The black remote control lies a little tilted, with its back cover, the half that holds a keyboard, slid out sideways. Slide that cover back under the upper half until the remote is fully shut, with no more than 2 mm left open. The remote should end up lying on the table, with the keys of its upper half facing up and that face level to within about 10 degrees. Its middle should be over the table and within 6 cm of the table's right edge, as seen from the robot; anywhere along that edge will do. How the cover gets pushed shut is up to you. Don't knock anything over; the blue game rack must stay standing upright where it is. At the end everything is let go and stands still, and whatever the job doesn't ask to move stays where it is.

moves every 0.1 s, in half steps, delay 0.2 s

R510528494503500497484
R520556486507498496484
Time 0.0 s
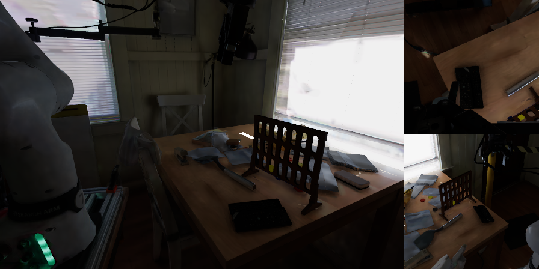C519 R511502374480598508498492600088e408431346

R518552487507498496487
R523566484509498495500
R527572485510498494500
R530578486513498494500
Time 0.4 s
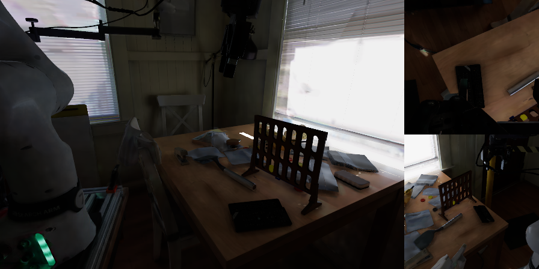C519 R513509372481598509498490599072e409431346

R531586484515498493500
R533588483516498494500
R533586483515498493500
R533588483515498493500
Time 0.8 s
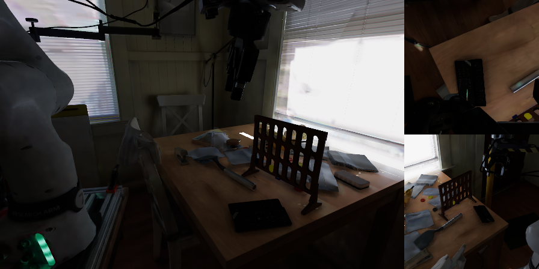C519 R517522370483598513496486599072e412430345

R534588485515498493500
R533586486515498493500
R534586485515498493500
R535588486515498493500
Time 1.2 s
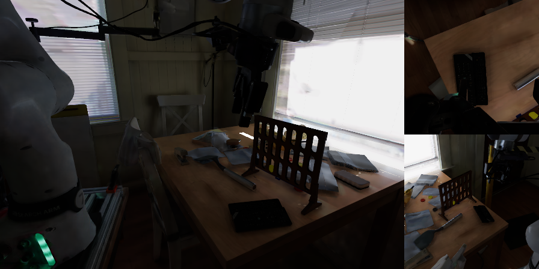C519 R521535367486597519495480598072e418430345

R535586486515498493500
R535590486515498493500
R538590486514498491500
R538588486514498491500
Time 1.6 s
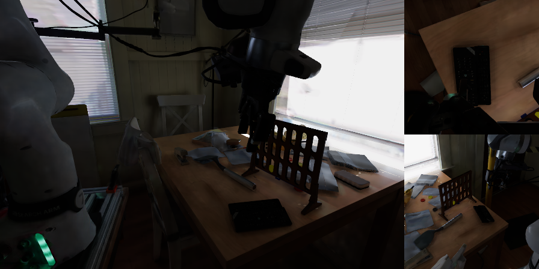C519 R526548365488596525493474596072e426430346

R537590488514498491500
R538592489514498491500
R536590491512498493500
R538592492512498493500
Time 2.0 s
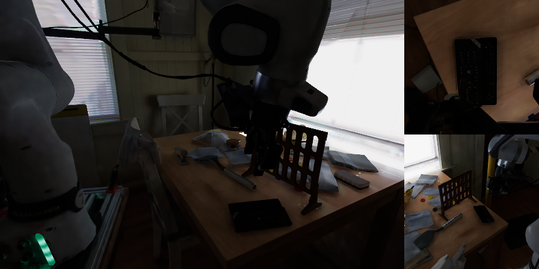C519 R530561364491595531491469594072e437432347

R539592494512498493500
R540586495512498493500
R537564495508498494500
R537554501506500495500
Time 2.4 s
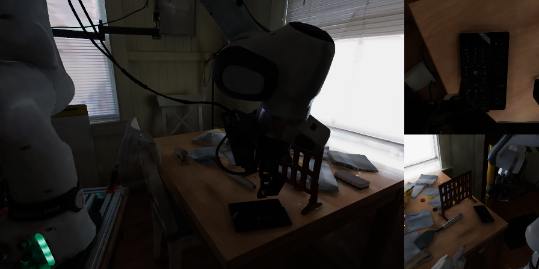C519 R532575364493593536489464592072e448435348

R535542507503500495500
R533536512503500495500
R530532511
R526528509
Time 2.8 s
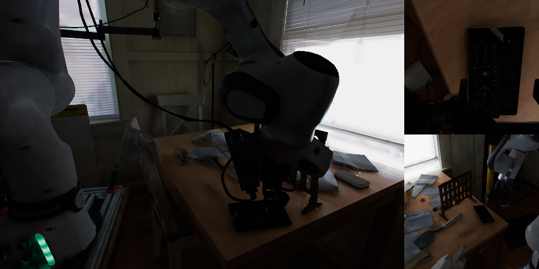C519 R535583364493593537489462592072e456439349

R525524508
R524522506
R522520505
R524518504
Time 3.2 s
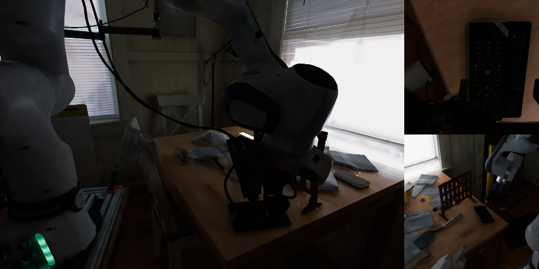C519 R536587365493593537488462592072e459441350

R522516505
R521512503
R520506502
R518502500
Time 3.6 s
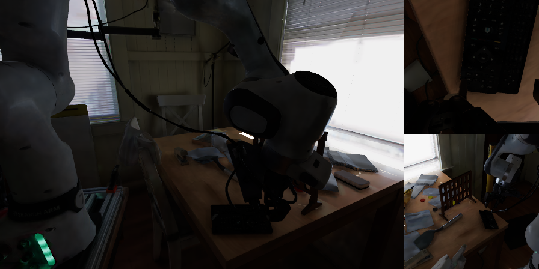C519 R537589366493593537488462592072e461442350

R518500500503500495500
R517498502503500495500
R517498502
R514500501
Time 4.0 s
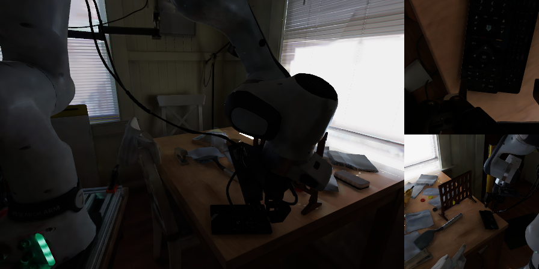C519 R537590366494593537488462592072e462443350

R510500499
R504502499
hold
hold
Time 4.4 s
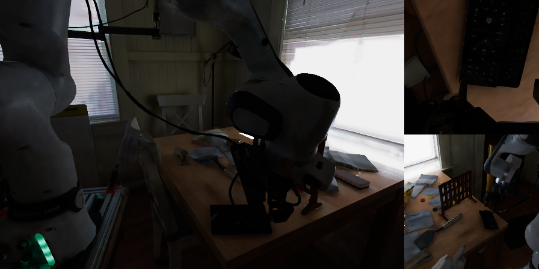C519 R539590366495592538488461591072e463443350

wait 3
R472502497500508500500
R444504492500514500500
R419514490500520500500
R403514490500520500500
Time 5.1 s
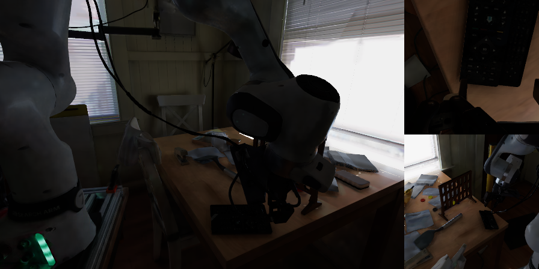C519 R538591366496592539490461592072e463443350

R420502494500516500500
R433506501500510500500
R451510507499508498500
R458518509499506498500
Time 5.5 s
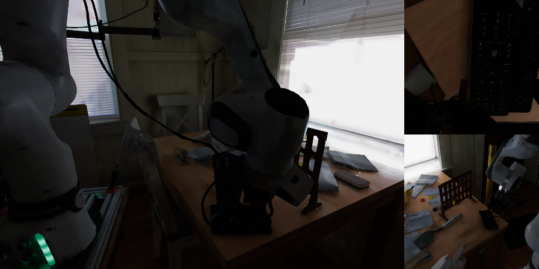C519 R528595365499592539499461592072e461442350

R465516508
R474518506
R483520504
R488520505
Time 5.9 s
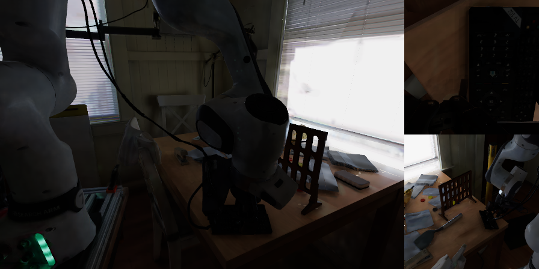C519 R524598366501592539501461592072e461442351

R490518503
R493518504
R497516503
R500514503
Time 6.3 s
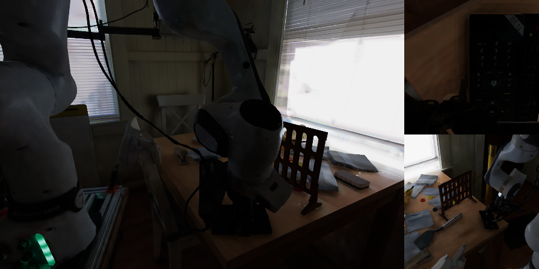C519 R522601367501592539501461592072e463443351

R501512502
R501510502
R501508502
R503506500
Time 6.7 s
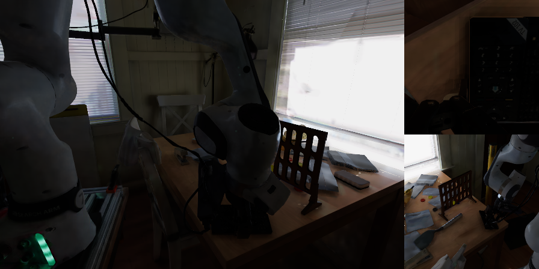C519 R522603368500592539501461592072e464444351

R503504500
hold
hold
hold
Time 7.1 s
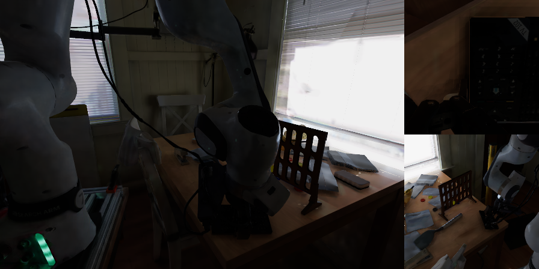C519 R522603368500592539501461592072e465444351

hold
R500500497500500500460
R499498498500500500460
R500498500500500500460
R497498503500500500460
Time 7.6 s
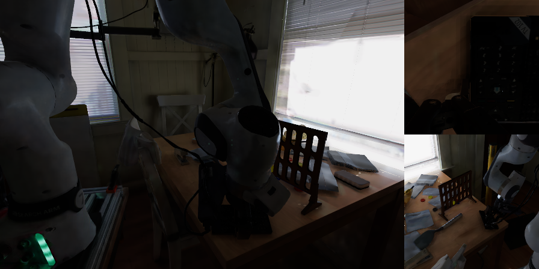C519 R523603368501592538501461592059e465444351

R497498503500500500460
R497498503500500500460
R497498503500500500460
hold
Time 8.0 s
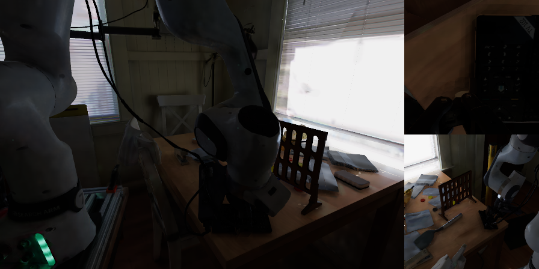C519 R523603368501592538501461592054e465444351

hold
hold
hold
hold
hold
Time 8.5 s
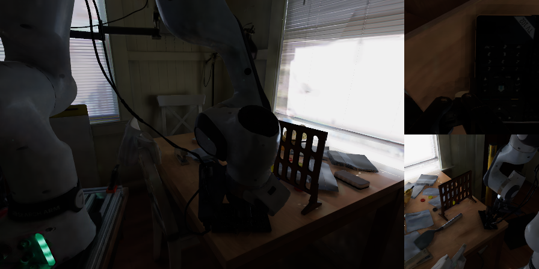C519 R522603368501592539501461592054e465444351

hold
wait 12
R502498499484500500490
R502498499470500502490
R501502502457500502490
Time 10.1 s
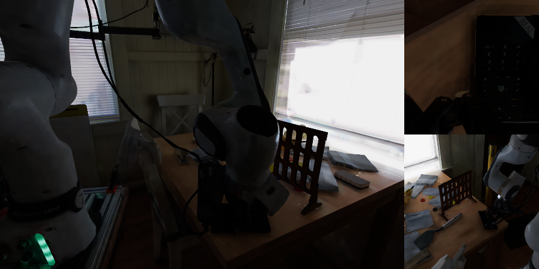C519 R522603368501593538501462593054e464444353

R499504506450500503490
R498510510449500501490
R496516514447500502490
R494520518462502501490
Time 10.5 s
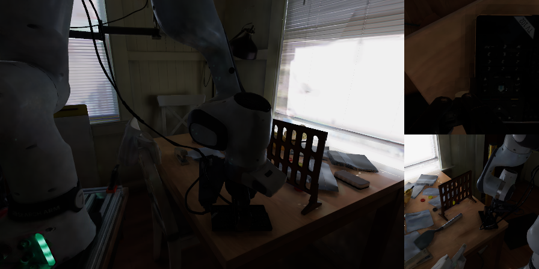C519 R523602368501599517501483599054e461443359

R493524519476502502490
R493530516486502502490
R492534509490500503490
R492538509493500504490
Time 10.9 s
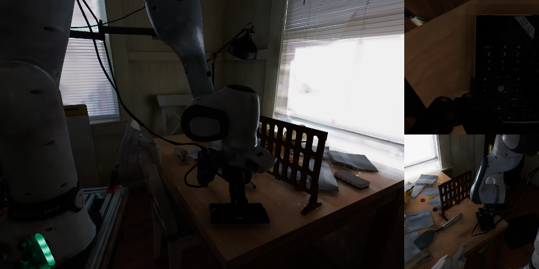C519 R522601373502600504501496600054e458443367

R490538516493500504490
R491540523493500504490
R491542526491500505490
R491544526492500506490
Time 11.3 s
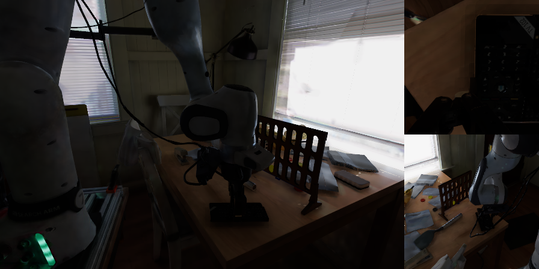C519 R522601374503600504502496600054e457443368

R491546523492500506490
R491548520492500506490
R490550519492500506490
R490550513492500506490
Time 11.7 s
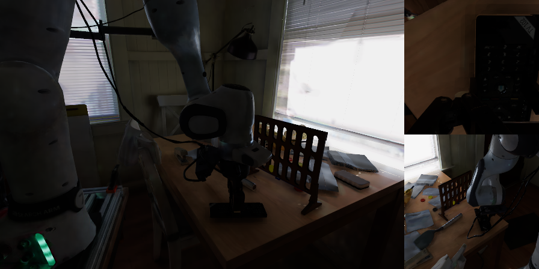C519 R522601379503600504502496600054e457443370

R490550506491500508490
R492550499491500508490
R491552495491500508490
R491552492491500508490
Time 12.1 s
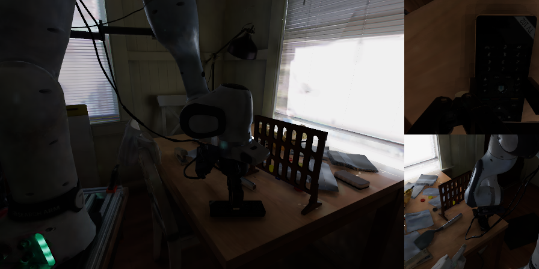C519 R522601381504600504502496600054e457443370

R500500500500500500490
hold
hold
hold
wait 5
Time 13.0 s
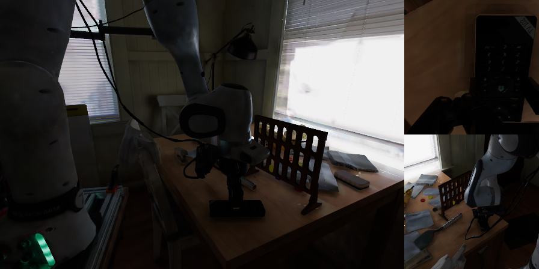C519 R522601381504600504502496600054e457443370

hold
hold
hold
R503486495498490501490
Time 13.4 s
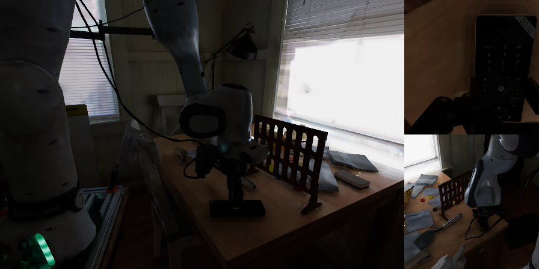C519 R522601381504600504502496600054e457443370

R507472489498482501490
R514462470497472503490
R520456455498464504490
R522460442498458507490
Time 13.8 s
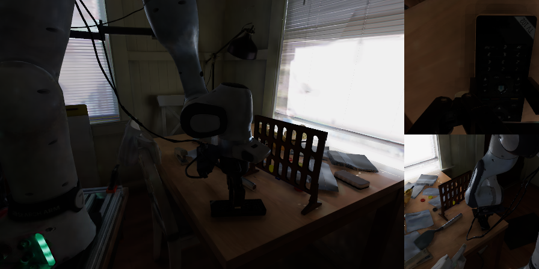C519 R524599380505600503495498600054e456442368

R526468434498456507490
R530480430496454508490
R531490435496456508490
R527496454498466507490
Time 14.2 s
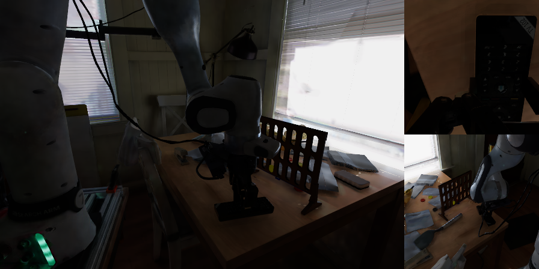C519 R527595371504600501475500597054e455440364

R525506464498476507490
R521516472498482507490
R521524475498486507490
R520526478498488507490
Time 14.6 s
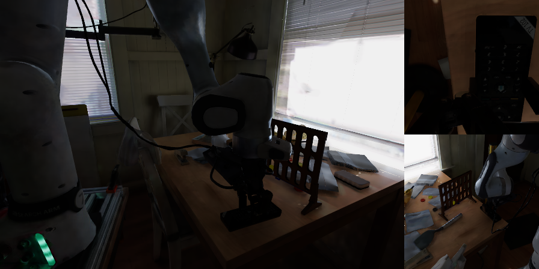C519 R530595364503600501463501593054e457441361

R522526482499490506490
R521524485499492506490
R521520491501494504490
R517520496501494504490
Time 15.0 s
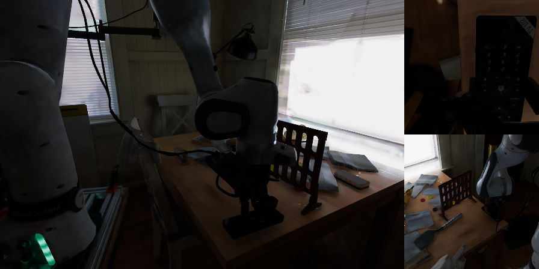C519 R531597361502600500460501591054e459442361

R516524500
R515526503
R515522503
R515518503
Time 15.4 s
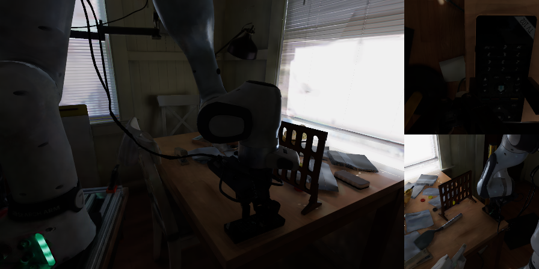C519 R531599360501600499458501591054e461443361

R517512502
R517510502
R517508502
R517508502
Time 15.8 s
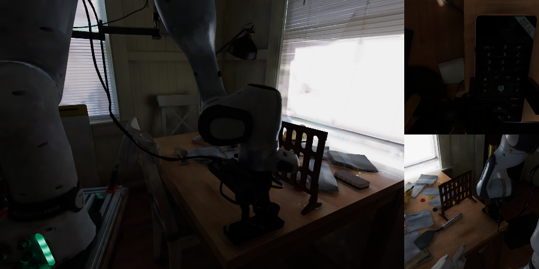C519 R531600360500600499458501591054e462444362

R514508501
R510508502
R504506502
R498504501
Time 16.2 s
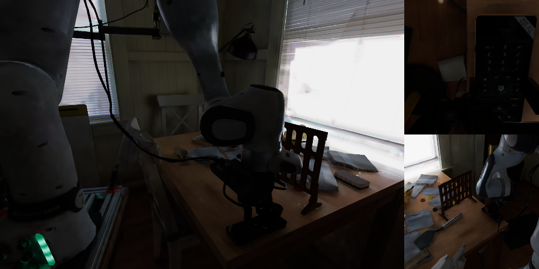C519 R533601360501600500457500590054e463445362

R496502501
R493502501
R493502501
R493502501
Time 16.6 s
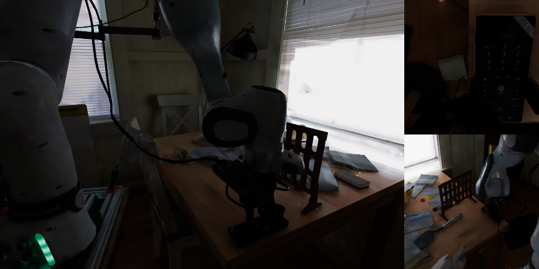C519 R534601360500600500457500590054e464445362

R493502501
R493502501
R493502501
R493502501
R494498499500500500534
R494496499500500500534
R494450499500500500534
R500402500499500498527
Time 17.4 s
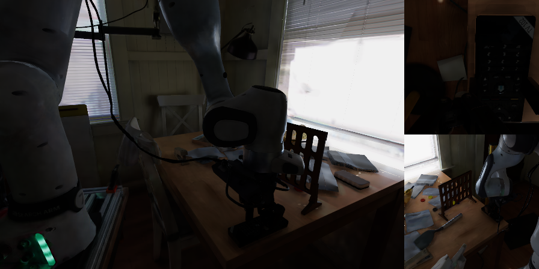C519 R533601360499600500457500590061e463444362

R503354500499500496518
R503318503501502494509
R498352504503504495500
R491400502503504495500
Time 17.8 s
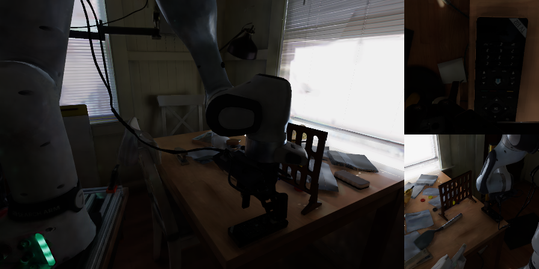C519 R534589360498600499456500590088e456440359

R486450499
R486484496
R489494496
R495494497496502495500
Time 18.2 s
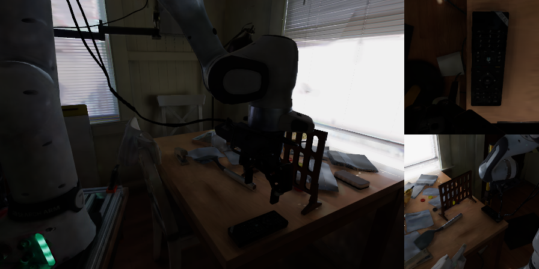C519 R534578361498600502457498590088e447435354

R499490498496502495500
R503490500
R503490500
R503494500
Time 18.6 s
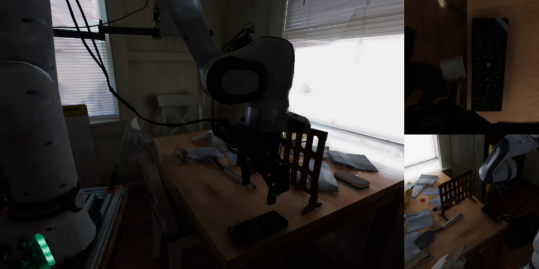C519 R533578361498600499458500591088e446435353

R504498499
hold
hold
hold
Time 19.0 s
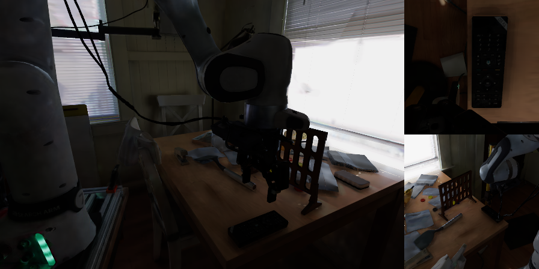C519 R533576361500600500458500591088e445434353

hold
hold
hold
hold
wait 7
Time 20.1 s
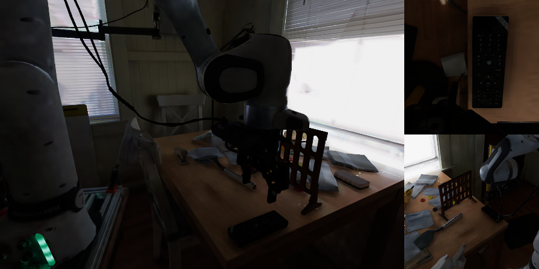C519 R533577360500600500458500591088e445434353

done
